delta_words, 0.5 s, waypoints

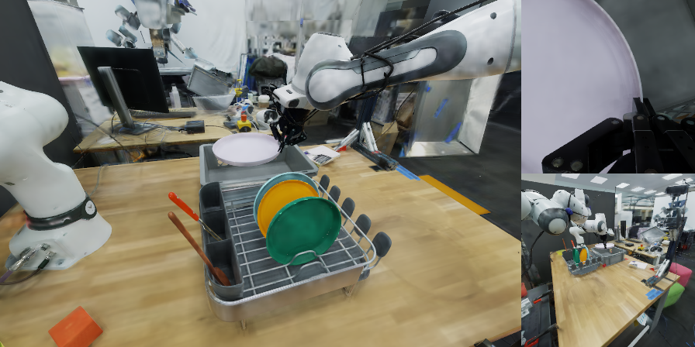R 75 317 650, -25 95 17, 94 28 -20, 3. Camera 496, 1 54 84, 100 -2 0

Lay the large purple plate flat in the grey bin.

R right 1 down 4 away 12 tipleft 1 close 3
